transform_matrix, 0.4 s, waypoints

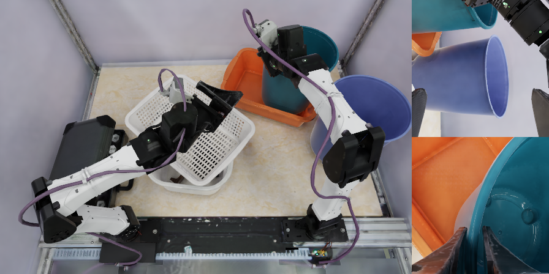R 491 -169 278, 78 24 -58, 47 -84 28, 10. L 264 -25 376, 84 -52 -16, -4 -36 93, 83. Camera -164 14 968, 48 3 -88, 0 -100 -4
right matrix: 0.417 0.468 0.779 0.491 0.484 -0.840 0.245 -0.169 0.769 0.275 -0.577 0.278; gripper: 0.010
left matrix: 0.541 -0.037 0.840 0.264 0.779 -0.355 -0.517 -0.025 0.317 0.934 -0.164 0.376; gripper: 0.083

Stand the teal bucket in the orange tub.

right matrix: 0.424 0.486 0.764 0.491 0.480 -0.836 0.266 -0.166 0.768 0.254 -0.588 0.265; gripper: 0.000
left matrix: 0.550 -0.016 0.835 0.267 0.768 -0.385 -0.512 -0.020 0.330 0.923 -0.199 0.364; gripper: 0.084
